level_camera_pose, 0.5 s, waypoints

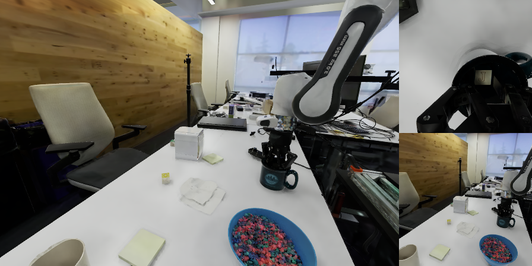R 291 338 547, 0 100 0, 43 0 -90, 38. Camera 401, 0 33 94, 100 -1 0
R573584387500600500543500410038

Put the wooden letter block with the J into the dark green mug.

R573556386500600500543500410079
